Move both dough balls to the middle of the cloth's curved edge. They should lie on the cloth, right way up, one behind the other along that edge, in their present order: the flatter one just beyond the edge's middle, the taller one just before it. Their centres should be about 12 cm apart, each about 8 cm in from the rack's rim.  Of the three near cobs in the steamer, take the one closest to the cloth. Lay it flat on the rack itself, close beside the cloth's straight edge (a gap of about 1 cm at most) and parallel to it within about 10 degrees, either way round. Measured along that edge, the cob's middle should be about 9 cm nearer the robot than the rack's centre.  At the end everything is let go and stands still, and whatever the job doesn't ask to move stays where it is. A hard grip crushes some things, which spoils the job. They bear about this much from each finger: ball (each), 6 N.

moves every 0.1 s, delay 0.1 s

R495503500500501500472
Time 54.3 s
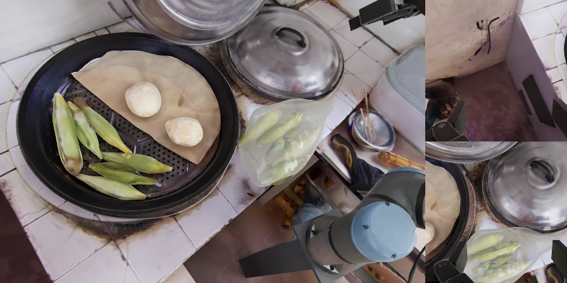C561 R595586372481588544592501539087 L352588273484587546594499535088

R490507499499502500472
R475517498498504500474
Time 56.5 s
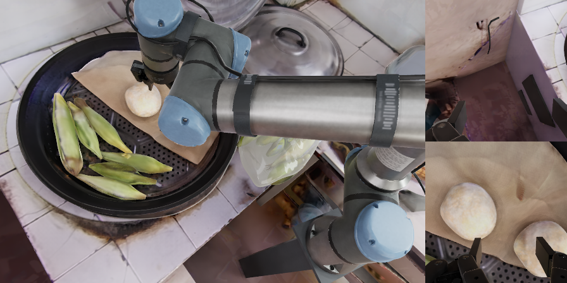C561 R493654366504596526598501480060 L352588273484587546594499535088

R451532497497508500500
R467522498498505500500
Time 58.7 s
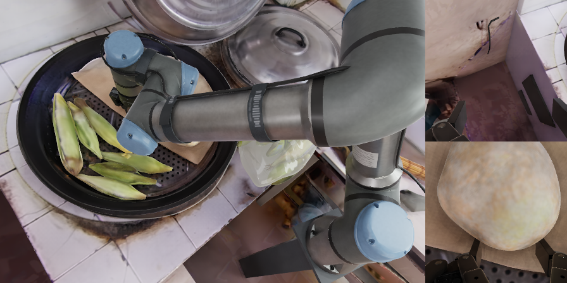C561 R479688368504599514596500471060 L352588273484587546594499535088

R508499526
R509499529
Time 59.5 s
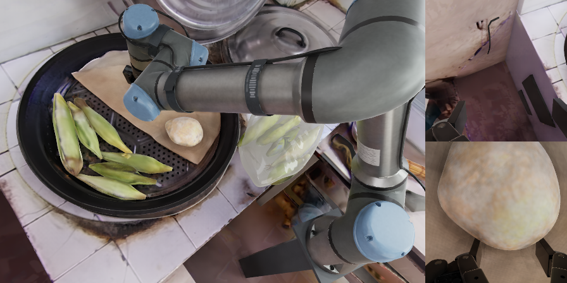C561 R485687388504599514596500471060 L352588273484587546594499535088

R501500505
hold
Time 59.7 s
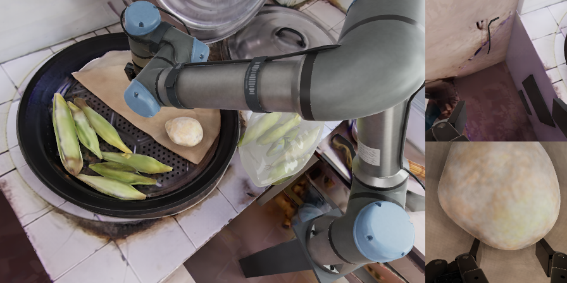C561 R485686389504599514596500471060 L352588273484587546594499535088

hold
R499496495
R497492489
R495475483
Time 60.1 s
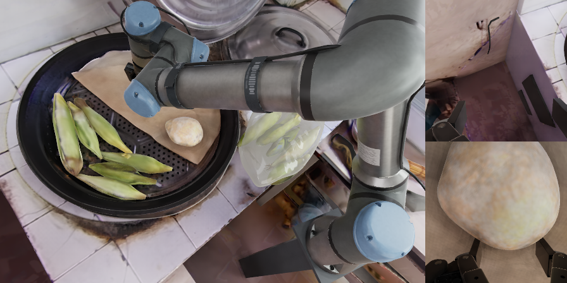C561 R485686389504599513596500471060 L352588273484587546594499535088

R494461481
R496451479
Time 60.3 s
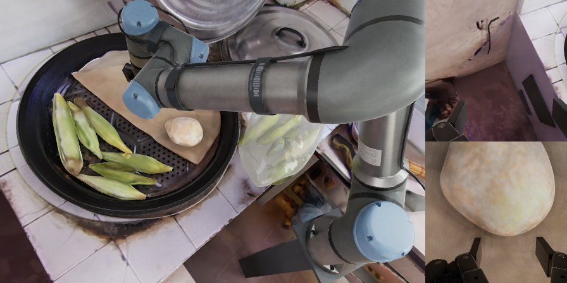C561 R484682386504599513596500471060 L352588273484587546594499535088

R499451477
R509464470501497500500
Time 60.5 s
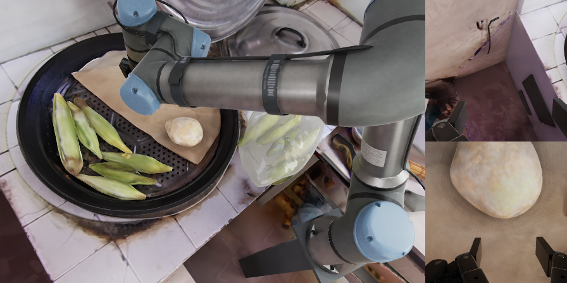C561 R484673382504599513596500471060 L352588273484587546594499535088

R518477463502494500500
R531494451503490500500
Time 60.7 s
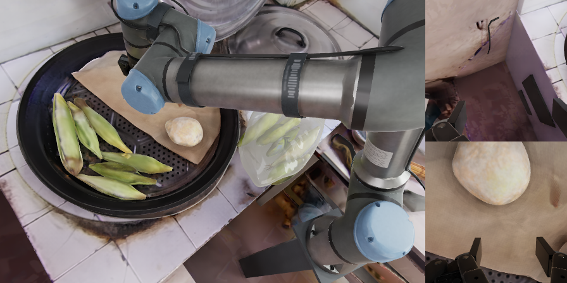C561 R486667376504599514596500473060 L352588273484587546594499535088

R538499444503488500500
R544504438504487500500
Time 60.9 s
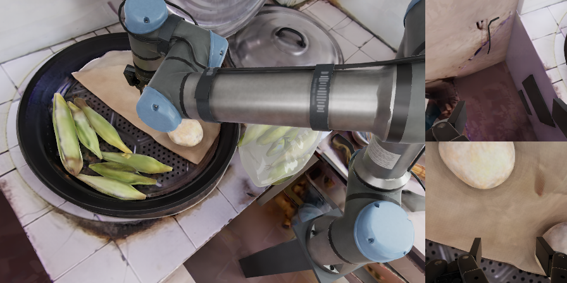C561 R491666368504599516598500479060 L352588273484587546594499535088

R545504437504487500500
R541504442504488500500
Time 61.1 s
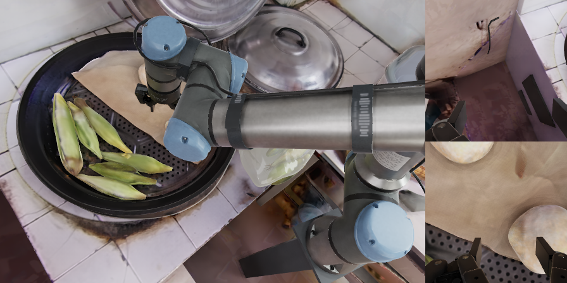C561 R500667356502598518599500487060 L352588273484587546594499535088

R537503448503490500500
R525502464502493500500
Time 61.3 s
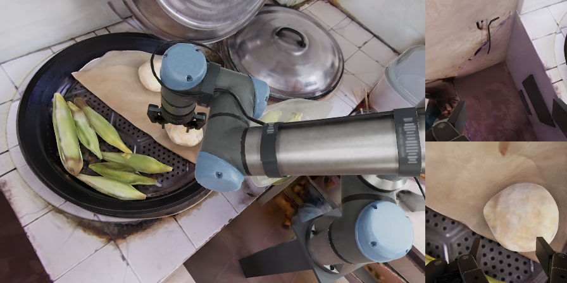C561 R507668346501598521600500495060 L352588273484587546594499535088

R517501475501495500500
R506500489
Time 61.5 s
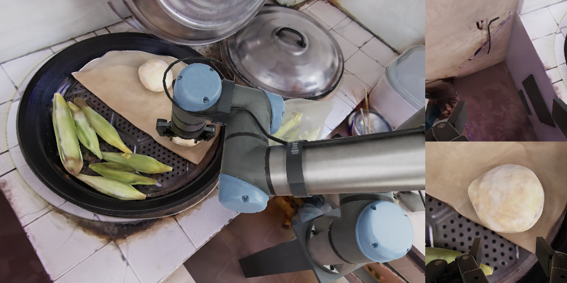C561 R512669339501598522600500499060 L352588273484587546594499535088

R503499495
hold
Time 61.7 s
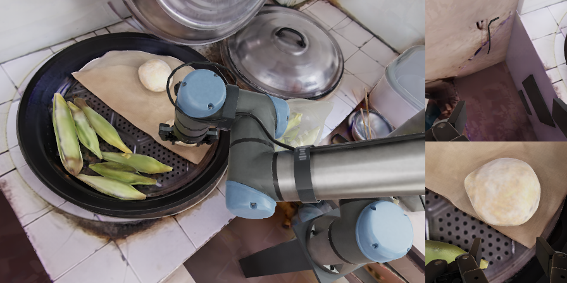C561 R513669338500598522600500500060 L352588273484587546594499535088

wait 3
R500505499
R500510499498501500500
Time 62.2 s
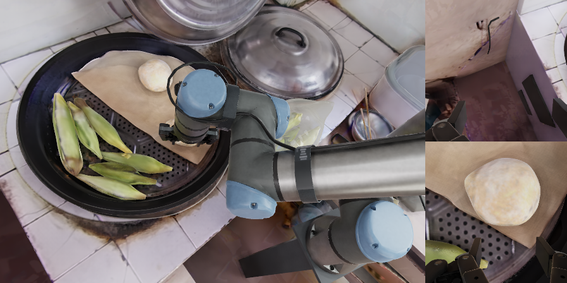C561 R513669338500598522600500501060 L352588273484587546594499535088

R500522497495501500500
R500530497491502500500
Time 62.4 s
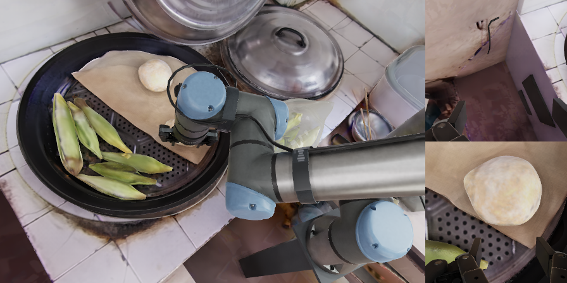C561 R513671337500598521600500500060 L352588273484587546594499535088

R500534498493501500500
R500532500496501500500
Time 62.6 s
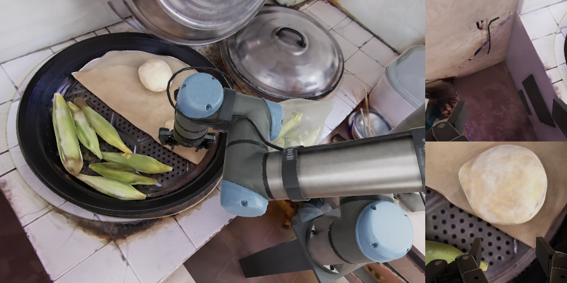C561 R513676337500599516600500499060 L352588273484587546594499535088

R501527502
R501524504
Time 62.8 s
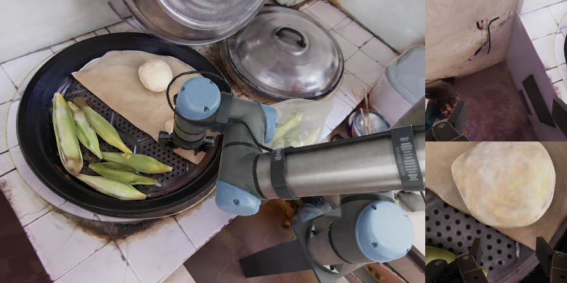C561 R513682337500599514600500499060 L352588273484587546594499535088

R501516507
R500511508
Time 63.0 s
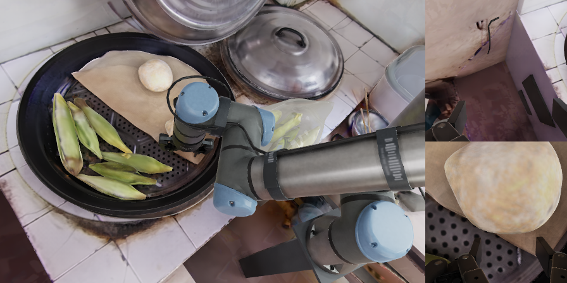C561 R513686338500599514600500499060 L352588273484587546594499535088

R500506509
R499504510
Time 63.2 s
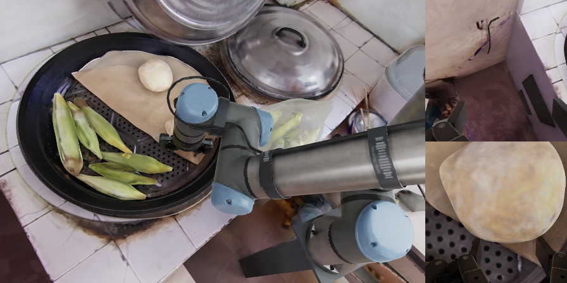C561 R513687339500599514600500499060 L352588273484587546594499535088

R500502513
R500501516
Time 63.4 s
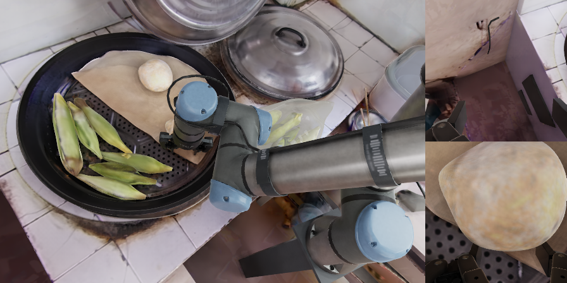C561 R513688341500599514600500499060 L352588273484587546594499535088

R500501520
R500501523
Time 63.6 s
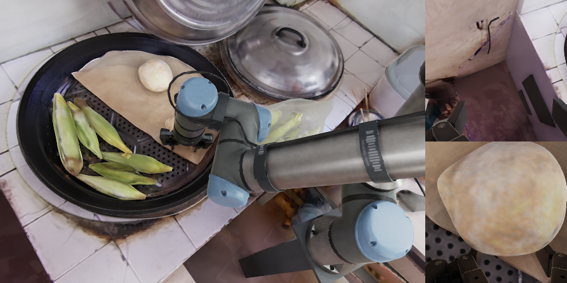C561 R513688344500599514600500499060 L352588273484587546594499535088

R500500527
R500499529
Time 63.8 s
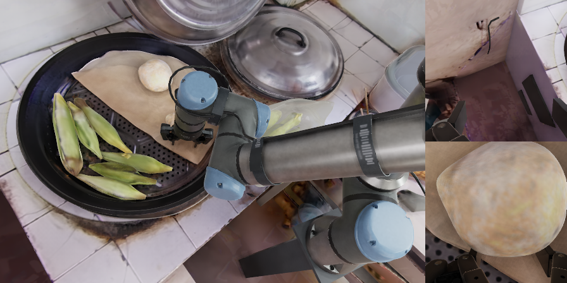C561 R514688348500599514600500499060 L352588273484587546594499535088

R500498531
R500498531
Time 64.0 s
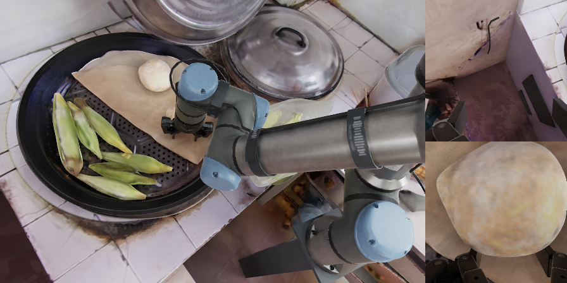C561 R513688353500599514600500499060 L352588273484587546594499535088

R500498532
R500499531
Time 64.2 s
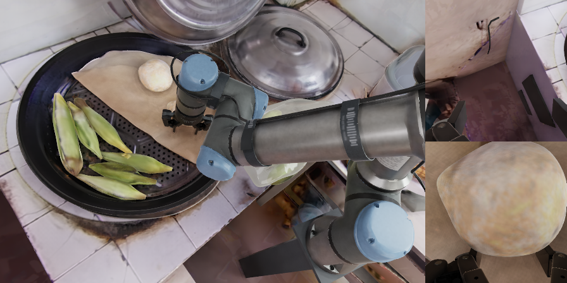C561 R513687359500599514600500499060 L352588273484587546594499535088

R501499531
R501499531
